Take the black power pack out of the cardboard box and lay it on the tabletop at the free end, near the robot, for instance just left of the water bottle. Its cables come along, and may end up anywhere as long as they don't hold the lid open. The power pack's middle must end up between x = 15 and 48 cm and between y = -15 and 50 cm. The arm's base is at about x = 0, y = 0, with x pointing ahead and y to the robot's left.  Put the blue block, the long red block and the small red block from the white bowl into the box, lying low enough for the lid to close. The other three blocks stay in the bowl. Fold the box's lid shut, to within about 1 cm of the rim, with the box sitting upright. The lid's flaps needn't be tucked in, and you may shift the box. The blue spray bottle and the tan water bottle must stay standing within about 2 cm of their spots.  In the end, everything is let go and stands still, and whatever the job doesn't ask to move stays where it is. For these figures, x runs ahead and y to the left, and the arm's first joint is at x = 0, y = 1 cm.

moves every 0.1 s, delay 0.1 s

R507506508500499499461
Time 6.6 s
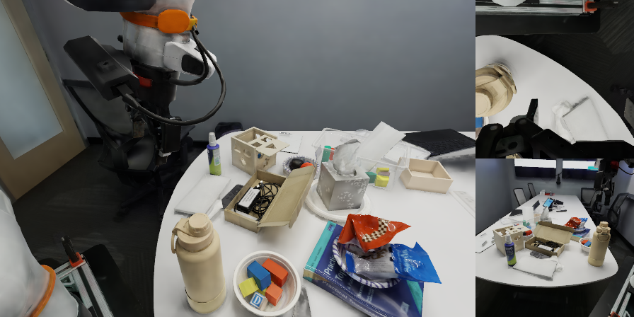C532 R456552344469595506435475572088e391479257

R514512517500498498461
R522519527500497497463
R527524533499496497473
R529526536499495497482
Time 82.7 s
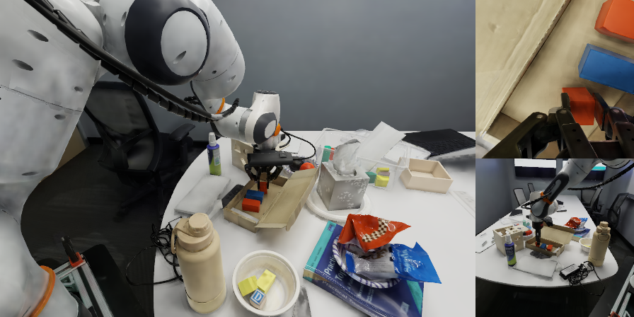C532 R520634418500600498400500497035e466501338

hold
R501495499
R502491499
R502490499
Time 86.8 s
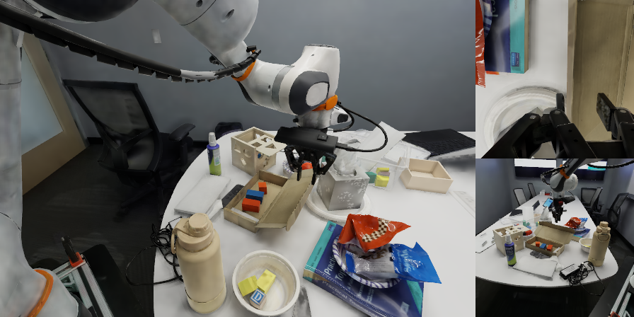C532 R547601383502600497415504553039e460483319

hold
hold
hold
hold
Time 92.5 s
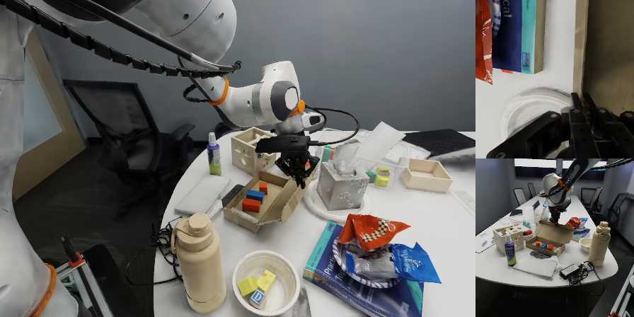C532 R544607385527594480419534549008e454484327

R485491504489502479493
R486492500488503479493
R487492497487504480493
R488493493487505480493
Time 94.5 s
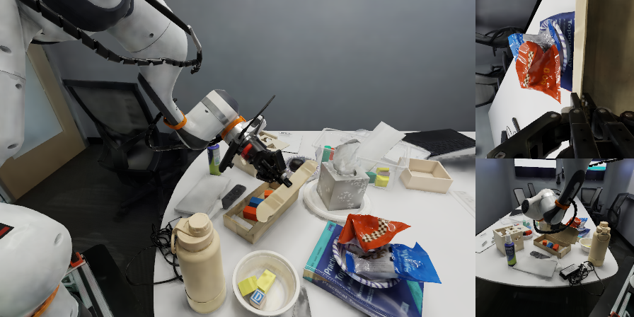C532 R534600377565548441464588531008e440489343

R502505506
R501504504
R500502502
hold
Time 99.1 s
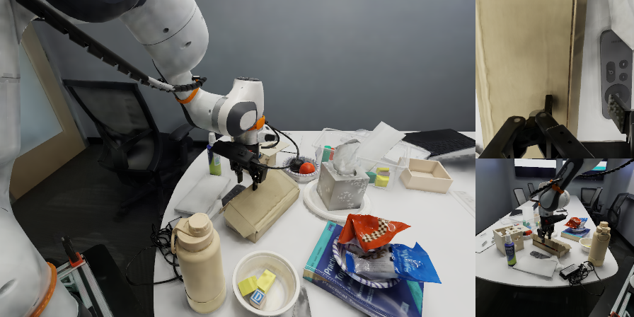C532 R504622404498600498423500563060e451484329

R503522507501504498500
R504518507502504498500
R505517506501503498500
R506516505501503498500
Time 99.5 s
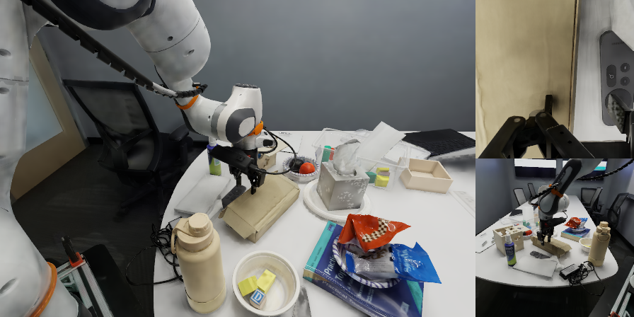C532 R503626404499600499423500564060e452485331

R506517505501503498500
R506518505501503498500
R506517505501503498500
R507514504501503498500
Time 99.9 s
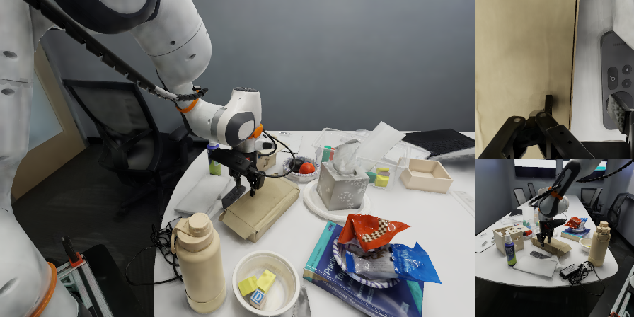C532 R503628404498600499423500564060e453486332

R507511504501503498500
R508509504501503498500
R508508504501503498500
R508508504501503498500
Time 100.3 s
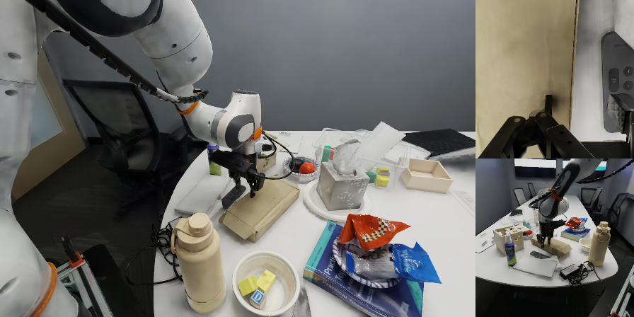C532 R503629405499600499423500564060e453487333

R507507503
R505506501
R504503501
hold
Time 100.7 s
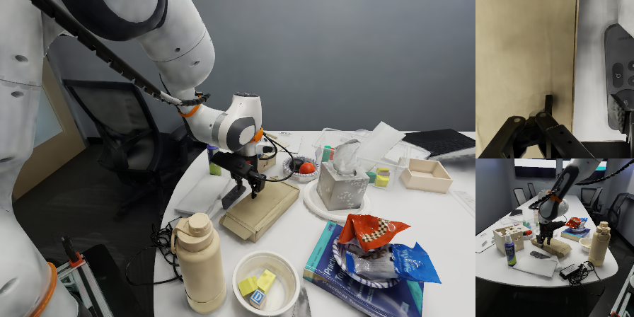C532 R505631405500600500425500566060e454488334

hold
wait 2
R499490499
R499480499
R497464497
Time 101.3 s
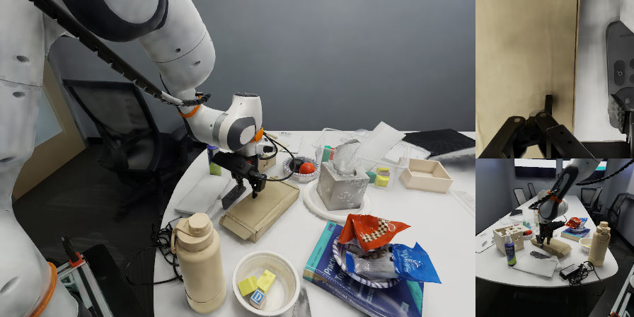C532 R505631406501600500425500566060e453488334

R494450493
R486437485
R480429478
R474430472
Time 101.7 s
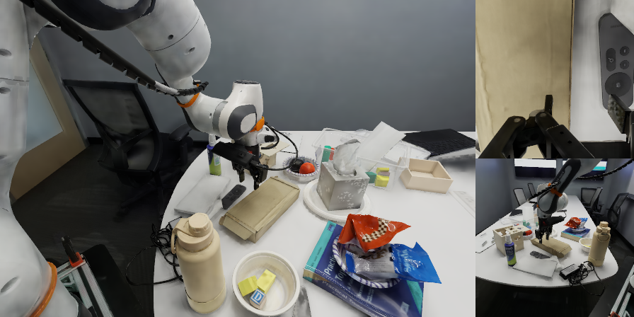C532 R506621407502600501425500566060e451484330

R471434469
R473447470
R475459473
R480474478
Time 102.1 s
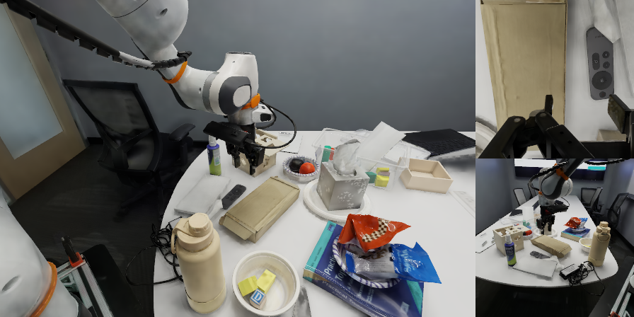C532 R502604403502600501425501566060e443476321

R483486482498500503500
R486493485498500503500
R488495488
R489495489
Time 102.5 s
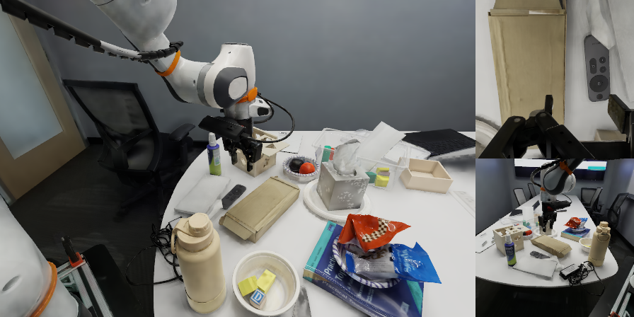C532 R501600401502600501425501566060e441474317

R489495490
R490494491
R492494494
R494495497
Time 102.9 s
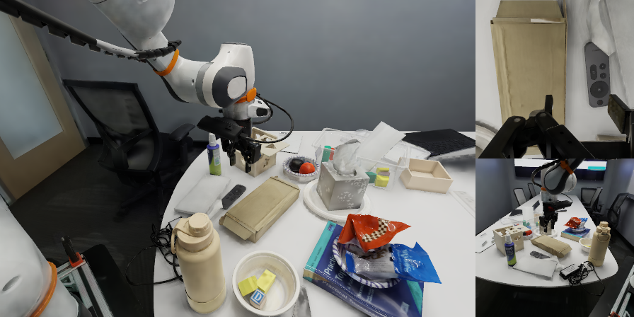C532 R499599399500600499425501566060e440473316

R496498499
hold
R500502501
R502502501
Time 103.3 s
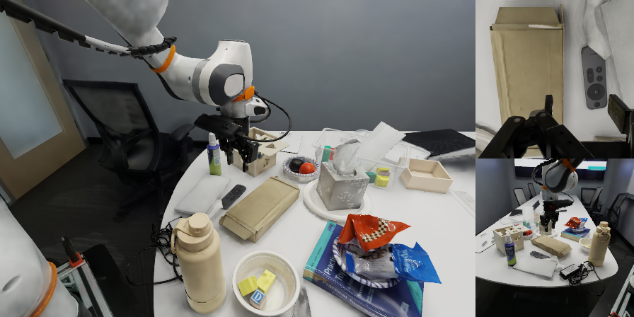C532 R497598398500600499425500566060e439472314

R503502502
R503501502
R503501502
R503501502
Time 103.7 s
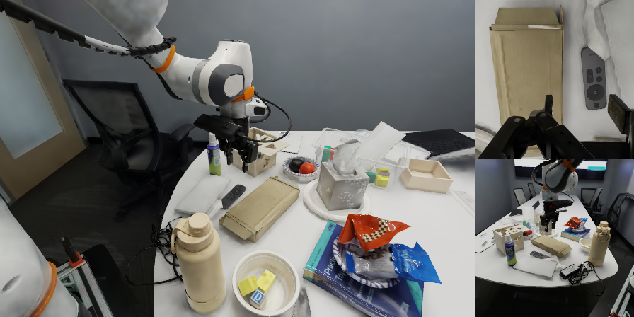C532 R497598398499600499425500566060e439472314

R503501502
R502501502
R502501503
R501501503
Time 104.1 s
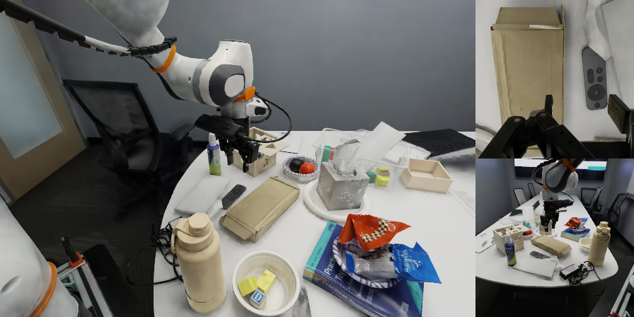C532 R498598398499600499425500566060e439472314

R501501503
R502502502
R502502502
R501501501
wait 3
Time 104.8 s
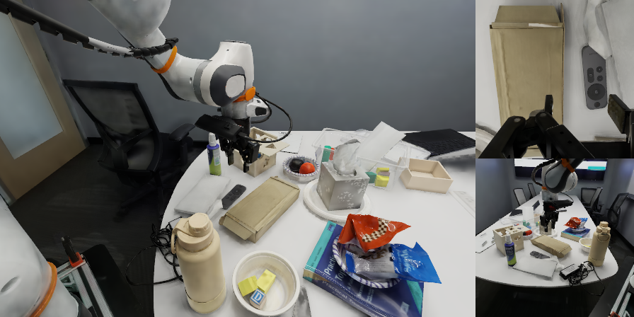C532 R498599398499600499425500566060e439473315

hold
hold
hold
hold
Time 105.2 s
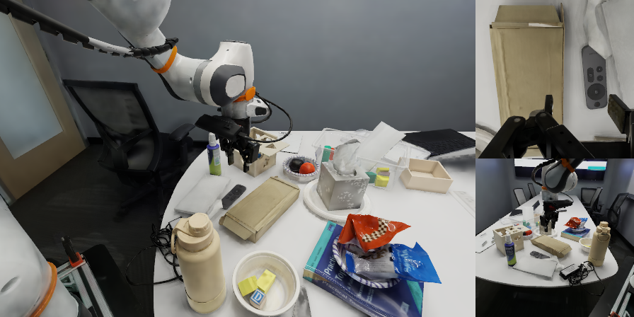C532 R498599398499600499425500566060e439473315

hold
hold
hold
hold
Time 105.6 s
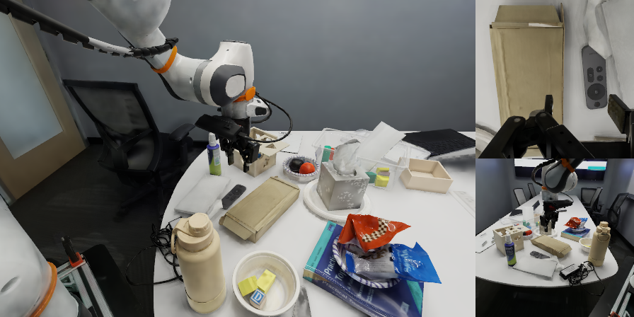C532 R498599398499600499425500566060e439473315

hold
hold
hold
hold
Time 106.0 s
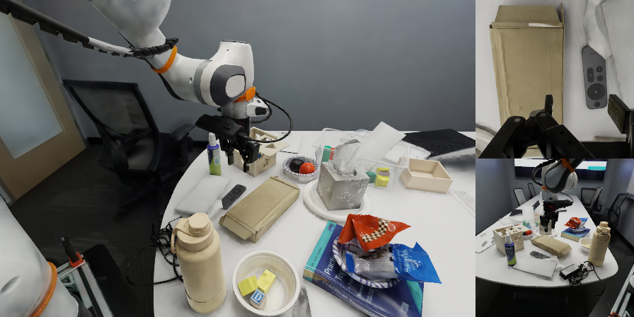C532 R498599398499600499425500566060e439473315

done
